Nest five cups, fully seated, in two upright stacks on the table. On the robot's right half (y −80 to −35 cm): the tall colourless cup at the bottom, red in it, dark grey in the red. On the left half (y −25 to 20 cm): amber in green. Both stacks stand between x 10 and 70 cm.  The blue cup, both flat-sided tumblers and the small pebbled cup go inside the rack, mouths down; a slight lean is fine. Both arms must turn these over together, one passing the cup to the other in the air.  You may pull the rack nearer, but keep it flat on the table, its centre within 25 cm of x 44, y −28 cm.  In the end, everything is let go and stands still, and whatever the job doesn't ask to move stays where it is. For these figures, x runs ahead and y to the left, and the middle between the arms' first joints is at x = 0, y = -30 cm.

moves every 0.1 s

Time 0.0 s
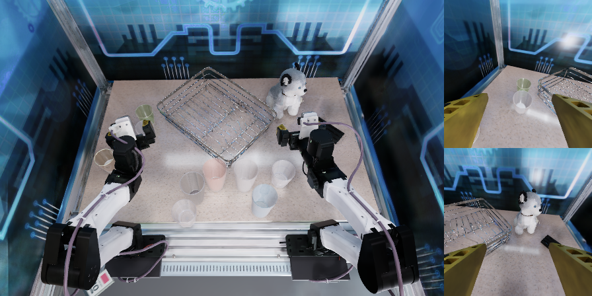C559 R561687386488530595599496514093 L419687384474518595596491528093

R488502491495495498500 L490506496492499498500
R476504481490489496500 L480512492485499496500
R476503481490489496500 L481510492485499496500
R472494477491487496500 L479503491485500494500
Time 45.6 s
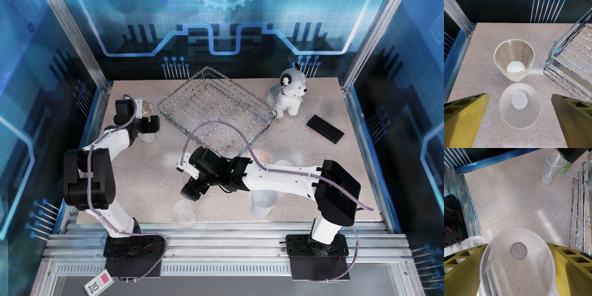C559 R470703343440575528542500591081 L419713408497570571600500504092

R522427511503511503490
R530435507502511501490
R533441505502510500490
R535443504502510500490
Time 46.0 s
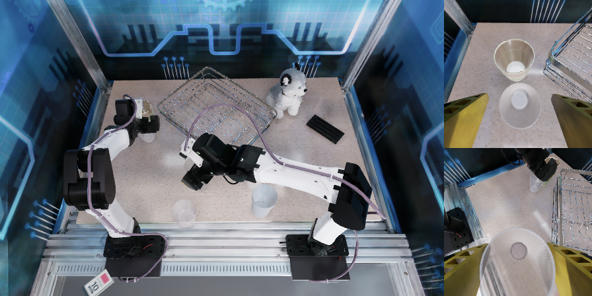C559 R475688346441574533549500587081 L419713408497570571600500504092

R536443503502510500490
R537441503502511501490
R537440503502511501490
R539442502502511501490
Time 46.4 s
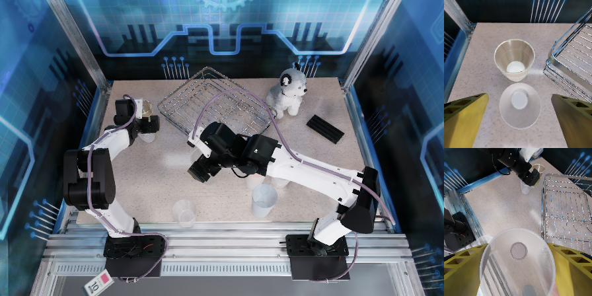C559 R482676347444574537555500583081 L419713408497570571600500504092

R541443501502510501490
R543446501502510502490
R545447501502510502490
R547450501502510503490
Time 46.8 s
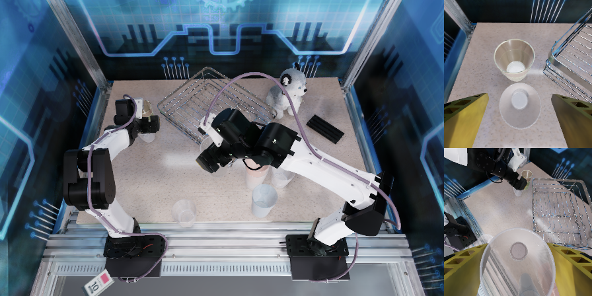C559 R491664349447574542562500579081 L419713408497570571600500504092

R549452501503509503490
R550458500503507503490
R551462500503506503490
R551474500502505502490
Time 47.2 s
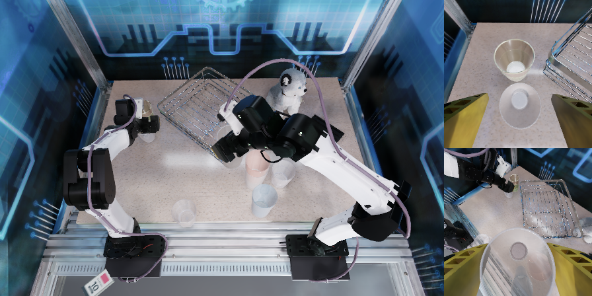C559 R503656353450572547569501572081 L419713408497570571600500504092

R551485499501504501490
R549490500501504501490
R544496499501503500490
R532496497
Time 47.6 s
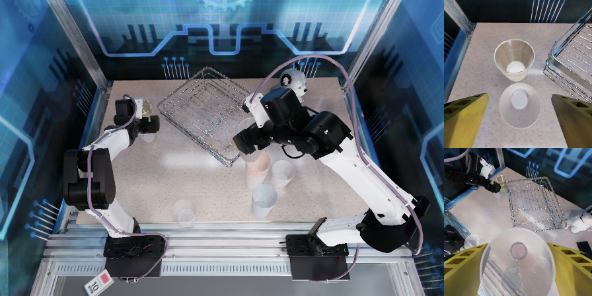C559 R517654357454572552576501565081 L419713408497570571600500504092

R524497497503499501490
R519497497504499502490
R516495498505499502490
R508491498505498504490
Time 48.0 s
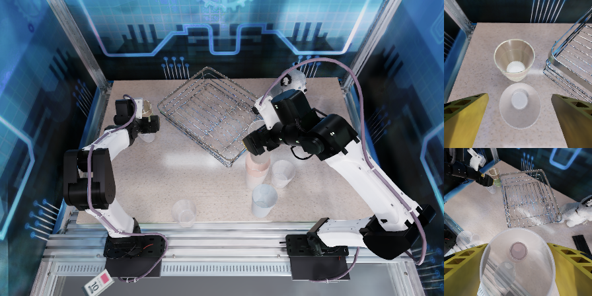C559 R524659358458574552577500563081 L419713408497570571600500504092

R502490497505498504490
R499492495504497504490
R499493495504497504490
R499492495504497504490
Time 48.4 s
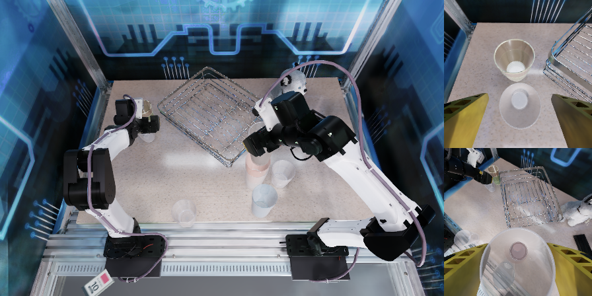C559 R524662358458575551577500563081 L419713408497570571600500504092

R499491495504498504490
R500489495505498504490
R500487495505498504490
R500485495505498504490
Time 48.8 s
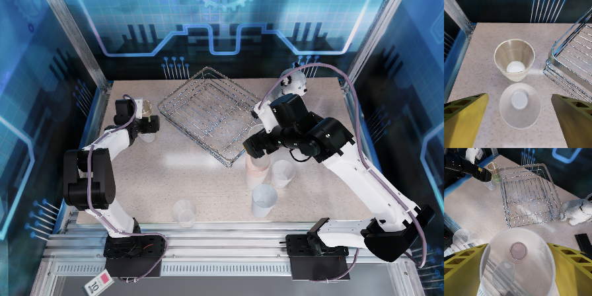C559 R524664358458576550577500564081 L419713408497570571600500504092

R500483496505498504490
R500483496505498504490
R500483496505498504490
R500483495505498504490
R499484496505498504490
R499487497504498504490
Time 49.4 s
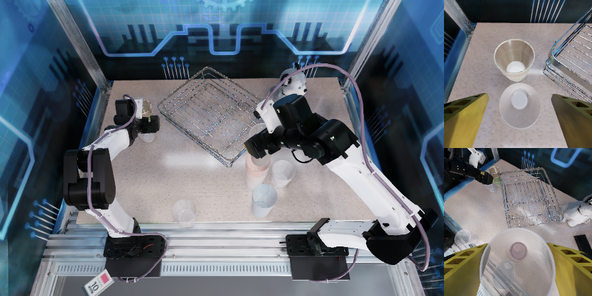C559 R525661357456573552577500564081 L419713408497570571600500504092

R499491500503499502490
R498496501
R498498501
R499498501
R499498501
hold
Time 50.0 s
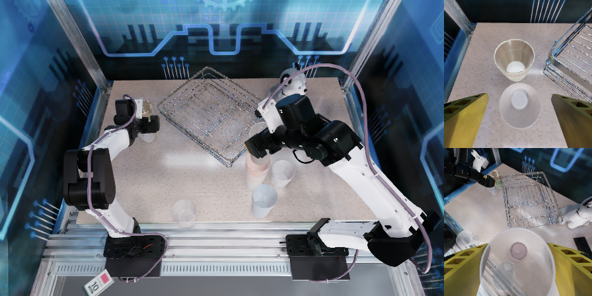C559 R524660357455572553576500565081 L419713408497570571600500504092

hold
hold
hold
hold
R500502501
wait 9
R498506502502500502490 L499503505501499499500
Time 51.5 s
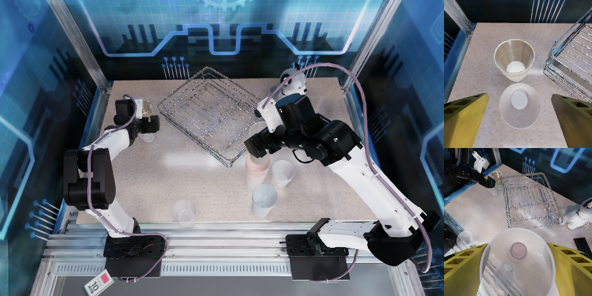C559 R524659357454571553576500565081 L419713408497570571600500504092

R496511504504500504490 L500505511503499499500
R497526503503500503490 L500515509
R500534500502500503490 L500525507501499499500
R501536498502500502490 L499528502
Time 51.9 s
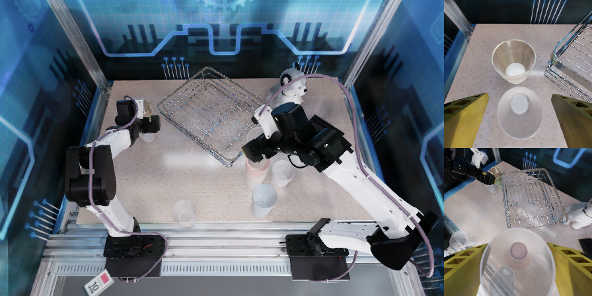C559 R523669358454571553576500565081 L419716410497569572600500504092

R501536498502500502490 L500528499
R501523499502500503490 L500520499
R501520499502500502490 L500515500499500500500
R502519498502500502490 L500514499
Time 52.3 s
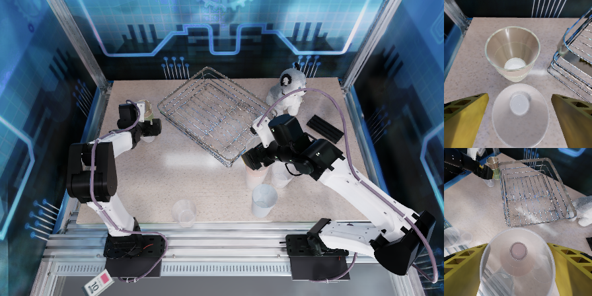C559 R523679357455572553576500565081 L419720409497569572600500504092

R504519497501500501490 L500514498
R505518496 L500514498
R503509497 L500513497
R503503498 L500512497
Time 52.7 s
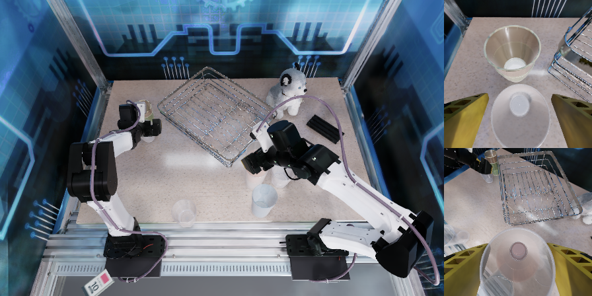C559 R524685357455573552576500565081 L419721409497569572600500504092

R503500498501501501514 L500512497
R504500498501501501513 L500512497
R504500497500500501510 L500510497
R505502496 L500506499
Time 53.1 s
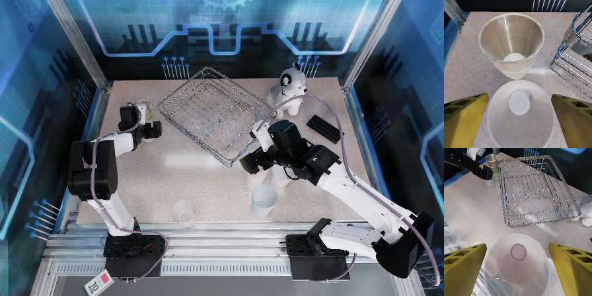C559 R523683357454571554576500565092 L419724409497571571600500504092

R505504495
R504507496
R503508497 L500499500500500500468
R502506498 L500500500500500500468
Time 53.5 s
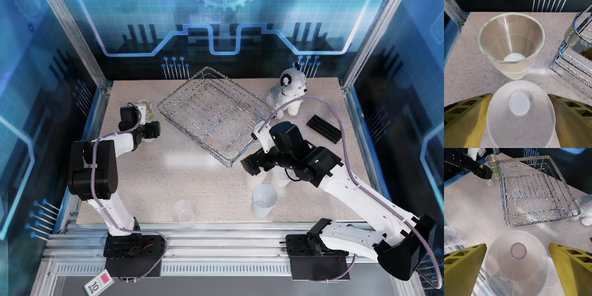C559 R524684357454571554576500565092 L419724409497570571600500504075

R501504498 L500500500500500500482
R501503499 L500500499500500500489
R501503498 L500500499500500500489
R501503499 L500500499500500500489
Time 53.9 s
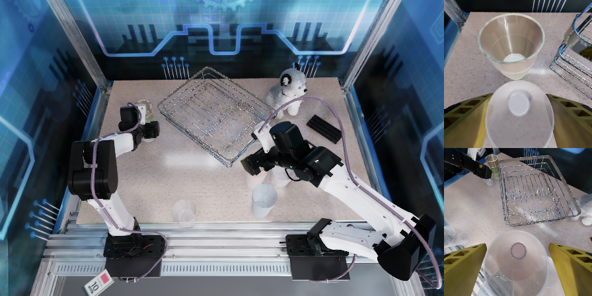C559 R524684357454571553576500565092 L419724409497570571600500504071

R501494495497499498500
R502485492494499497500
R497466497494500503500 L505485497499501498490
R491449503496501510500 L510469495499503497490
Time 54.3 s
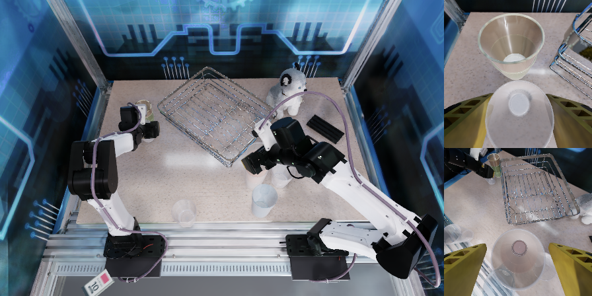C559 R524678356453572551575503566092 L419724408497571571600500504071

R488452507494504516500 L515455492500502489490
R488460507491506520500 L521442492503501481490
R485465509489506523500 L526435494506500474490
R483463511489506525500 L529437494507499471490
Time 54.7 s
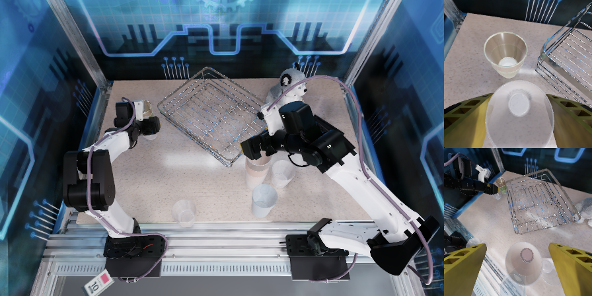C559 R521666359443565550577520560092 L423713406507569572599485505071

R480460512490506526500 L533440494507500469490
R478456513491506528500 L535440494507500468490
R477454514491506529500 L537440493508500468490
R477452517492507529500 L537439492508501468490
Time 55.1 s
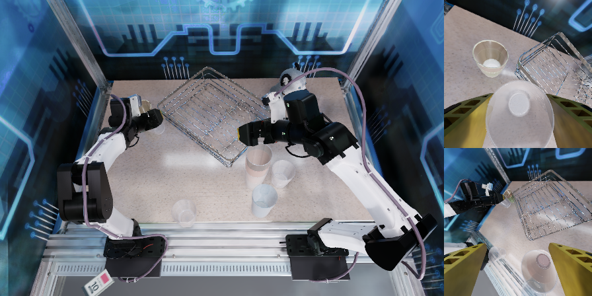C559 R517658362433557548574544551092 L431701403522562575591458507071

R477450518493507530500 L536441491508500468490
R477449519494507530500 L536445489508501469490
R476449520494507530500 L535445489508500469490
R474448521495507531500 L533445489508500469490
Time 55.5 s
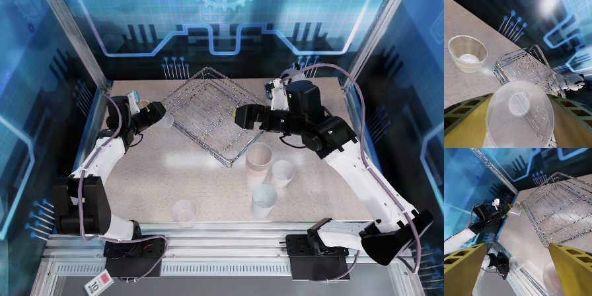C559 R512648366425545548564566539092 L440690401535551579575435508071

R471452522495506531500 L532441490509500469490
R469456522495506532500 L531439490510500469490
R469466525495507532500 L530439489510499469490
R469476526495508532500 L530438488510499469490
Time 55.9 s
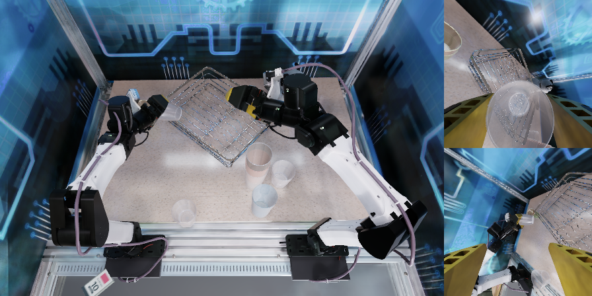C559 R505640372419528552547583529092 L448679399544536582554416508071

R472493525493508531500 L527438489510498469490
R475502525492509530500 L524438490511496469490
R478506524492509531500 L522438489511496468490
R480504523493510531500 L521438488510496468490
